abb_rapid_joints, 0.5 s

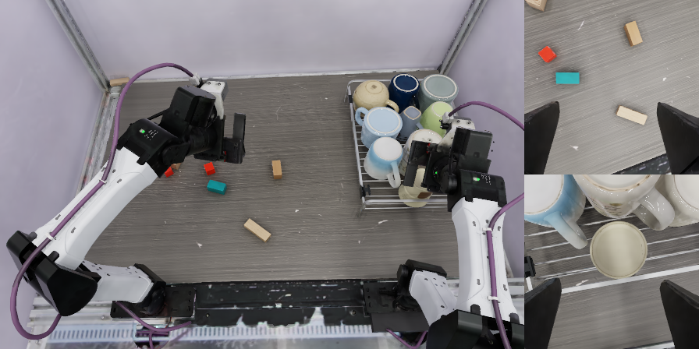R joints -15 51 49 -45 -2 -1, 234 -356 183, 66 -12 -74, -20 -98 -2, 89. L joints -37 76 80 -51 -8 -19, 280 113 270, 64 -30 -71, -29 -95 13, 89. Camera -178 0 942, 50 3 -87, -1 -100 -5
T_ROB_R: MoveAbsJ [-14.7,51.2,48.6,-45.3,-2.4,-1.3], vmax, fine, tool0;
T_ROB_R: g_MoveTo 89.2;
T_ROB_L: MoveAbsJ [-36.8,75.6,80.2,-50.6,-8.4,-19.3], vmax, fine, tool0;
T_ROB_L: g_MoveTo 89.2;

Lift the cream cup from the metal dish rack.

T_ROB_R: MoveAbsJ [-17.6,50.8,45.4,-40.1,-5.2,-5.5], vmax, fine, tool0;
